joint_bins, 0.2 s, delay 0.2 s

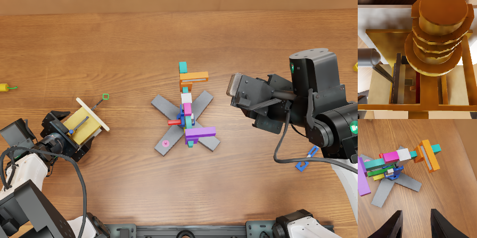R joints 16 71 85 -67 -20 -54, 274 -106 330, 47 49 -74, 88 -30 36, 28. L joints 35 85 33 -10 42 -104, 303 318 74, 67 -37 -65, 67 68 31, 96. Camera 21 36 913, 34 -1 -94, -2 -100 0

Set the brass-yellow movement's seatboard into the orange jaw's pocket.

128 128 128 128 128 128 73 128 128 128 128 128 128 142
